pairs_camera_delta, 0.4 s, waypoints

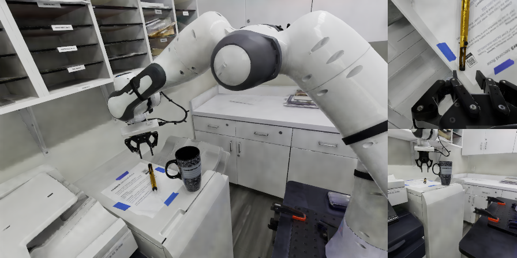R -208 111 820, 13 89 44, -94 26 -23, 44. Camera 518, -12 -89 -45

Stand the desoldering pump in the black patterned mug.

position x=+7 y=+54 z=+32 rotation rx=+0.4 ry=-0.4 rz=+0.5 grip=+1
